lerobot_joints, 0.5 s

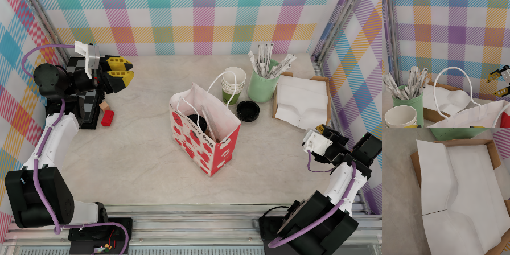R joints -46 58 30 -20 -49 -98, 264 -395 151, 84 21 -49, 53 -42 74, 41. L joints 5 79 60 47 82 -29, 322 169 410, 22 -97 6, -98 -22 2, 25. Camera -171 2 949, 51 1 -86, 0 -100 -1
{"right_j1.pos": -45.8, "right_j2.pos": 57.6, "right_j3.pos": 29.7, "right_j4.pos": -20.3, "right_j5.pos": -49.5, "right_j6.pos": -97.7, "right_grip.pos": 44, "left_j1.pos": 5.2, "left_j2.pos": 78.8, "left_j3.pos": 60.1, "left_j4.pos": 47.0, "left_j5.pos": 81.9, "left_j6.pos": -29.0, "left_grip.pos": 27}

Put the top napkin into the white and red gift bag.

{"right_j1.pos": -42.7, "right_j2.pos": 88.0, "right_j3.pos": 20.8, "right_j4.pos": 29.1, "right_j5.pos": -60.7, "right_j6.pos": -107.3, "right_grip.pos": 46, "left_j1.pos": 5.2, "left_j2.pos": 78.8, "left_j3.pos": 60.1, "left_j4.pos": 47.0, "left_j5.pos": 81.9, "left_j6.pos": -29.0, "left_grip.pos": 28}
